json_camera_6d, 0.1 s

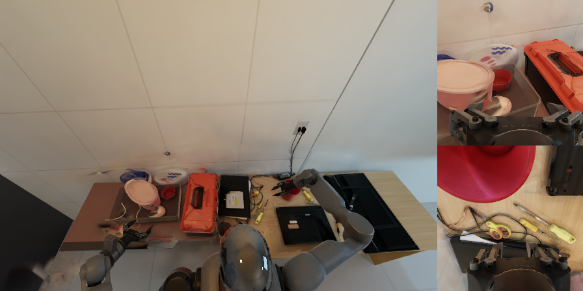R 379 331 1250, -60 49 63, 1 80 -61, 40. L -403 422 976, 27 -20 94, 95 23 -22, 103. Camera 1272, -1 -68 -73
{"right": {"position": [0.379, 0.331, 1.250], "rotation": [0.802, 0.355, 0.480, 0.011, 0.795, -0.606], "gripper": 0.040}, "left": {"position": [-0.403, 0.422, 0.976], "rotation": [0.172, -0.952, -0.252, 0.949, 0.229, -0.218], "gripper": 0.103}}

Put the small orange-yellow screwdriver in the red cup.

{"right": {"position": [0.332, 0.376, 1.278], "rotation": [0.790, 0.088, 0.607, 0.368, 0.725, -0.583], "gripper": 0.041}, "left": {"position": [-0.403, 0.422, 0.976], "rotation": [0.172, -0.952, -0.252, 0.949, 0.229, -0.218], "gripper": 0.103}}
